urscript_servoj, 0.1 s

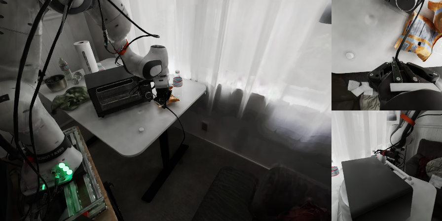R joints 3 27 3 -126 -6 154 90, 548 65 55, 0 0 -100, 98 21 0, 6. Camera 145 -581 632, 42 66 -63, 81 -58 -6
servoj([0.0607, 0.4724, 0.0481, -2.1998, -0.1083, 2.6827, 1.5713])
rq_move(237)

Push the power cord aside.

servoj([0.0772, 0.3887, 0.0479, -2.3581, -0.1088, 2.7562, 1.5975])
rq_move(255)
